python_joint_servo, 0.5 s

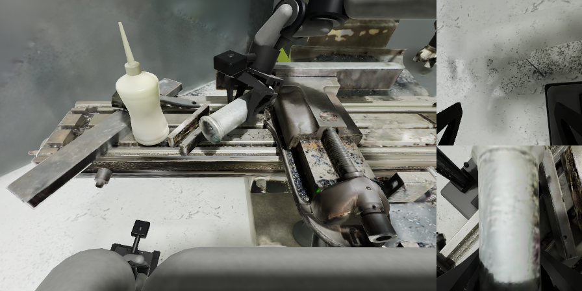R joints -93 34 -82 -88 33 -6 -79, 436 12 78, -33 31 -89, 72 69 -2, 49. L joints 52 31 13 -132 2 47 -3, 279 308 -360, 47 16 -87, -9 -97 -23, 89. Torso joints 700. Base. Camera 63 61 362, 69 0 -72, 0 -100 1
right.servo_j([-1.620, 0.594, -1.424, -1.530, 0.576, -0.101, -1.371])
right.gripper.move(0.049)
left.servo_j([0.911, 0.542, 0.222, -2.301, 0.036, 0.818, -0.048])
left.gripper.move(0.089)
torso.move(0.700)
base.move(0.000, 0.000, 0.000)

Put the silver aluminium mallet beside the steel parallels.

right.servo_j([-1.506, 0.525, -1.433, -1.459, 0.489, -0.184, -1.352])
right.gripper.move(0.007)
